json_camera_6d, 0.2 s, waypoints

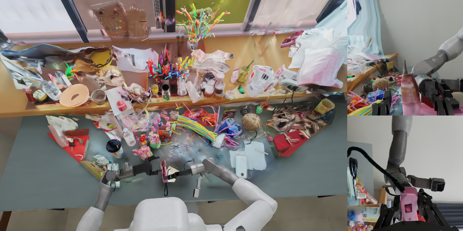R -39 333 1049, -96 21 -19, 10 -39 -91, 28. L -79 253 1034, 94 -29 -16, 20 88 -43, 61. Camera 1323, 0 -46 -89
{"right": {"position": [-0.039, 0.333, 1.049], "rotation": [0.271, 0.895, -0.354, 0.097, -0.392, -0.915], "gripper": 0.028}, "left": {"position": [-0.079, 0.253, 1.034], "rotation": [-0.264, -0.373, -0.889, 0.201, 0.881, -0.429], "gripper": 0.061}}

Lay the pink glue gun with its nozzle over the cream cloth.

{"right": {"position": [-0.039, 0.333, 1.049], "rotation": [0.272, 0.894, -0.355, 0.097, -0.392, -0.915], "gripper": 0.000}, "left": {"position": [-0.059, 0.247, 1.029], "rotation": [-0.266, -0.370, -0.890, 0.194, 0.884, -0.426], "gripper": 0.058}}
